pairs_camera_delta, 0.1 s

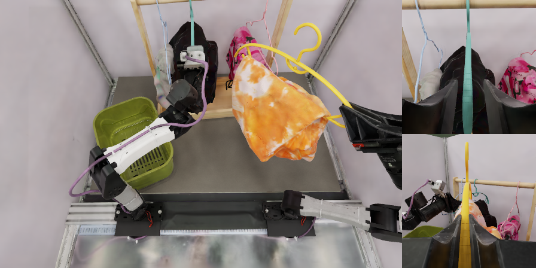R 311 -54 463, -58 -81 -14, 74 -58 34, 10. L -23 -250 713, -4 -97 23, 100 -4 -3, 37. Camera 973, -4 -49 -87

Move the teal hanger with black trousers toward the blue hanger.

R: position x=-64 y=-36 z=+19 rotation rx=-0.3 ry=+1.8 rz=+6.1 grip=-10 | L: position x=-27 y=+17 z=-44 rotation rx=+3.1 ry=-0.2 rz=+1.1 grip=+1
